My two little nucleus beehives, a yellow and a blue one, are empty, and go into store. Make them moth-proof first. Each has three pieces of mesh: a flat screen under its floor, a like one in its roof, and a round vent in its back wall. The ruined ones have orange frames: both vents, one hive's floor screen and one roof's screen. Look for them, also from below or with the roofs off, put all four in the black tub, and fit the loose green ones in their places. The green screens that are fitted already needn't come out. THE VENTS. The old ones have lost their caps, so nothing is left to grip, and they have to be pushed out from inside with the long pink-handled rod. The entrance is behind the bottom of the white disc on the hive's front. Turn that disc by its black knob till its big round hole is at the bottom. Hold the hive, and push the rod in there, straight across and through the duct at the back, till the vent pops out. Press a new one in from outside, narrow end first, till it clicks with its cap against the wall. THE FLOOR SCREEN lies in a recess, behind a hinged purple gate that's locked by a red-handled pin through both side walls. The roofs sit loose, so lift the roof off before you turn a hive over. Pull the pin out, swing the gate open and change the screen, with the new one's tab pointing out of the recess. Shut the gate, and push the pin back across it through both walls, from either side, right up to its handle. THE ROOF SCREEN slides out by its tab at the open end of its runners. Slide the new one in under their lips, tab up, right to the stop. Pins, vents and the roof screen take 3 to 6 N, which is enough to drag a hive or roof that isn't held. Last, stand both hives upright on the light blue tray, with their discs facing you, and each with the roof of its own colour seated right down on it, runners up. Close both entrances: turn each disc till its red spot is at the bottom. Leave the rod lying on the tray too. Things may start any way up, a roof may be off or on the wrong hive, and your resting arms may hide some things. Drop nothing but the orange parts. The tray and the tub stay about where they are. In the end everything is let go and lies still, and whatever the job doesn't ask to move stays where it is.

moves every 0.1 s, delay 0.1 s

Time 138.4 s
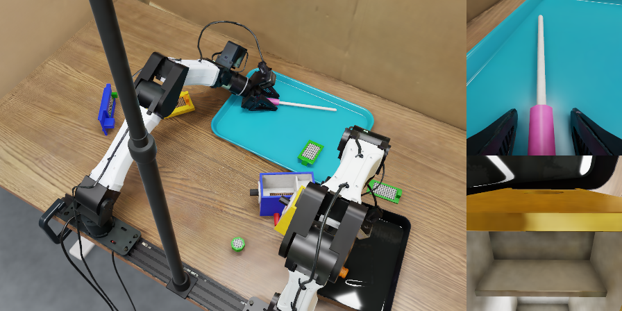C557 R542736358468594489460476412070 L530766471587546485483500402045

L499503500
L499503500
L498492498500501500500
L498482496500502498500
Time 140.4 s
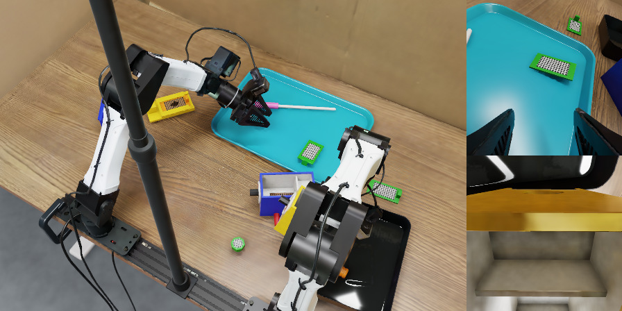C557 R542736358468594489460476412070 L521747438584545471484468406050

L494461453487500497500
L493462452487500497500
L492463452487501498500
L492464452486501498505
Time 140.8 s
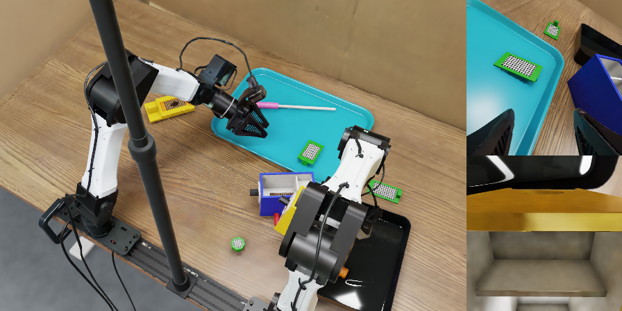C557 R542736358468594489460476412070 L519742424584542466486456411050

L491465453486500498505
L491467453486500498500
L490468452485499499500
L490469451485498500500
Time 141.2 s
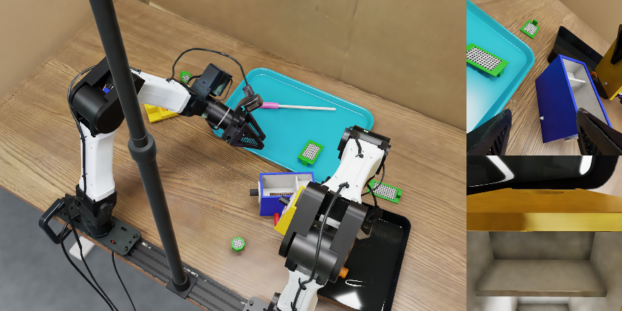C557 R542736358468594489460476412070 L516736411584538462488445417054

L490473456486498501500
L490473458486498501500
L490475459486498501500
L489475456486498501500
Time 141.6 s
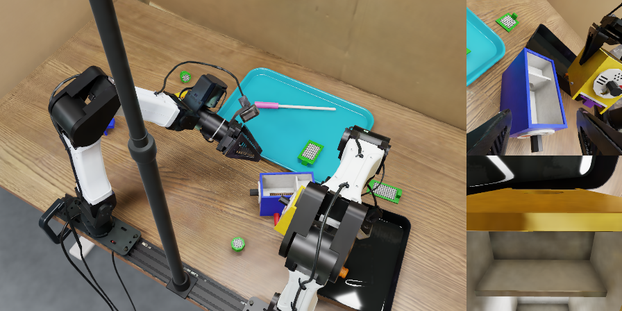C557 R542736358468594489460476412070 L514732399584535459490435425054

L489475455485498501505
L489475455485497501505
L490478460486497501500
L495482465487497502500
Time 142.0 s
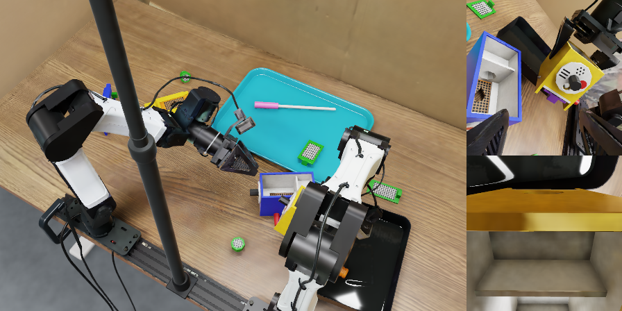C557 R542736358468594489460476412070 L511726383584530455491425435059

L499486471489497502500
L501488474491497501500
L500489482493497500500
L502492488495497500500
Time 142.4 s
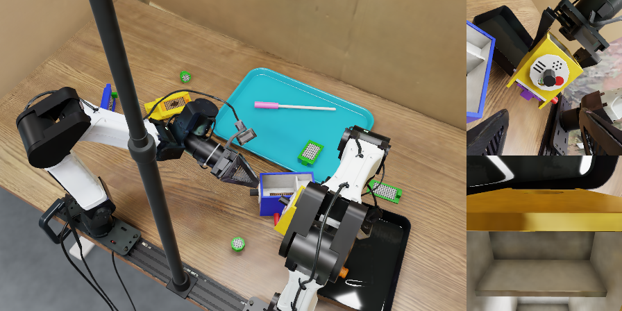C557 R542736358468594489460476412070 L512724375584528453494419442059

L504495493497498500500
L505496493
L506498494498499500500
L507497494
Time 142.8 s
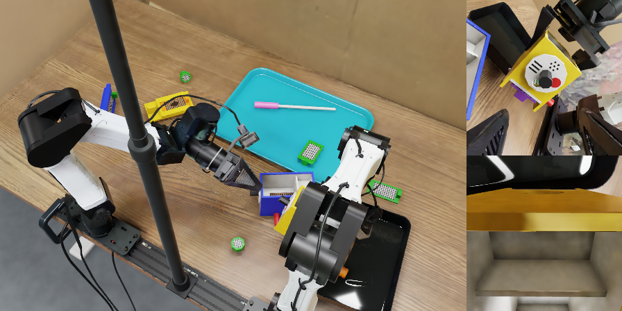C557 R542736358468594489460476412070 L513725373584528453497417444059

L505495496
L505494498500498498500
L505494501500497497500
L504493500500498497500
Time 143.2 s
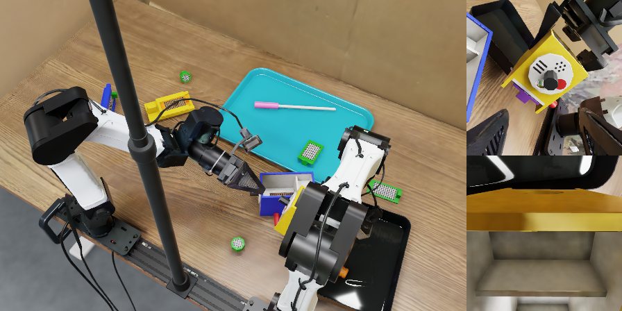C557 R542736358468594489460476412070 L515726373584528454498416445059

L502494499
L501493498
L500492497
L500491497
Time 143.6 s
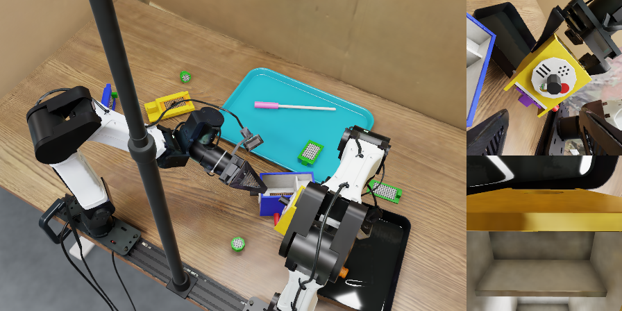C557 R542736358468594489460476412070 L516727374585528455499416446059

L500491497
L500492497
L499493498
L499494499
